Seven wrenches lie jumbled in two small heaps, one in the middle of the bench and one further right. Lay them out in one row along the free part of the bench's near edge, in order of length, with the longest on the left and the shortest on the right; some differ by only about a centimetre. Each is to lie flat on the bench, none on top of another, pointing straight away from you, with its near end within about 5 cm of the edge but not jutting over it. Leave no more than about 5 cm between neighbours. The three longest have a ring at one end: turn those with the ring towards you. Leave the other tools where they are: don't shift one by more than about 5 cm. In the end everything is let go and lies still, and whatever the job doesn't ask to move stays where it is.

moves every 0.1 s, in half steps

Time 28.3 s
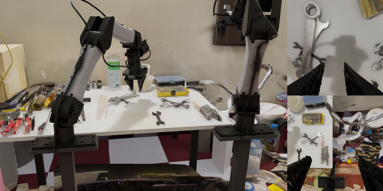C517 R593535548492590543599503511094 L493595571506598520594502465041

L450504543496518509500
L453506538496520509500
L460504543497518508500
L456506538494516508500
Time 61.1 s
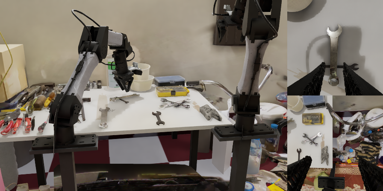C517 R593535548493590543599503511094 L480600583512598513558504418038

L492508504
L492508504
L492510504
L492510502
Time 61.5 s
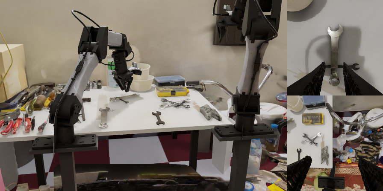C517 R593535548493590543599503511094 L479600583513598512558503418038

L494508501
L500502500
hold
hold
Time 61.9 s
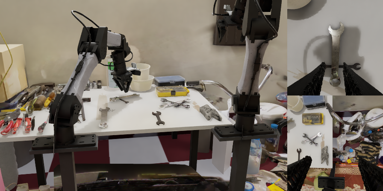C517 R593535548493590543599503511094 L478601583514598512558502418038

hold
L503510499
L503518499
L502528497497500501500
L502534494494500501500
L503534499
L503532499496500502500
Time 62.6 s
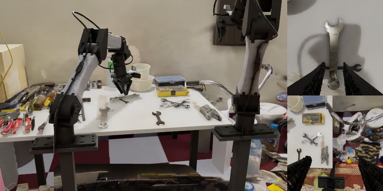C517 R593535548493590543599503511094 L478605582513599508557499418038

L503528502
L505524503
L504514505
L504514508502500501500
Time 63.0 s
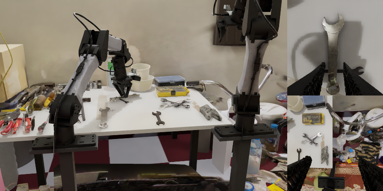C517 R593535548493590543599503511094 L478607582513599507557498418038

L504518505
L504516505
L504508508
L504500508
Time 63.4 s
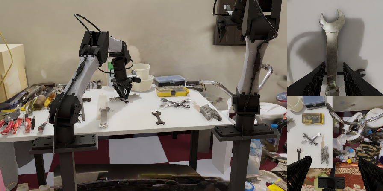C517 R593535548493590543599503511094 L478609581512599505557497418038

L504500508
L504500508
L504500508
L504500508
L504500508
L503500507
hold
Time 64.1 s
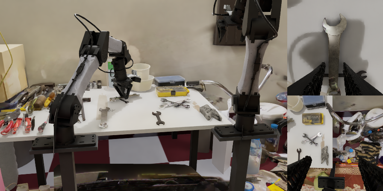C517 R593535548493590543599503511094 L478609583513599507557499418038

hold
L497502498
L497502498
L497502498
L497502498
L497502498
L498502496
hold
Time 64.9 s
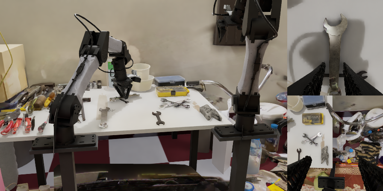C517 R593535548493590543599503511094 L478609583512599508558499418038

hold
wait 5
L500500500498500499470
L500500500498500499470
L502500501498500499486
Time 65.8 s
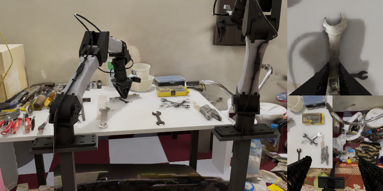C517 R593535548493590543599503511094 L478610583512599508558499418021

L503500499498500499489
L503500499498500499489
L502500501498500499489
L502490501501500498490
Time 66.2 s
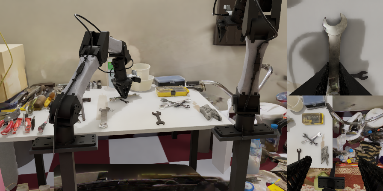C517 R593535548493590543599503511094 L478610583512599508558499418021

L503480499
L503464499505500496490
L503448499508500496490
L501440498509500497490
L503432499511500495490
L503432499511500495490
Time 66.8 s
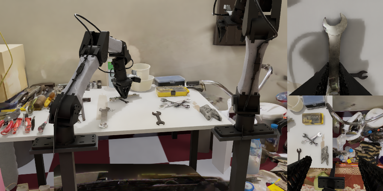C517 R593535548493590543599503511094 L478609583512599507558499418020

L502432501511500495490
L503434502511500495490
L503434502511500495490
L503434502511500495490
L503434502511500495490
L503438502511500495490
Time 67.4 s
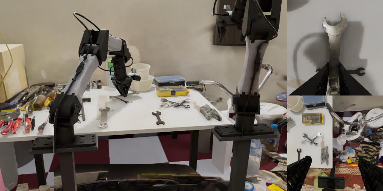C517 R593535548493590543599503511094 L478606583512599509558500418020

L503452502509500497490
L503472502
L502494501
L500508500
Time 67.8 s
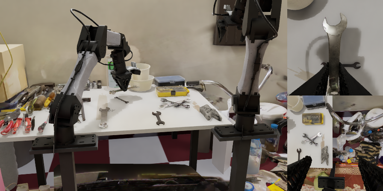C517 R593535548493590543599503511094 L478600583514598513558503418020

L500510500
L503510499
L502508501
L502508501
L499508502
L502508501
L502508501
L502506501
L499506502
L499506502
L500506500
L500506500
L500506500
L500506500
L502500494498498499490
L502494487500494500490
L503490473501488498490
L507476464504482498490
L516450461512474496490
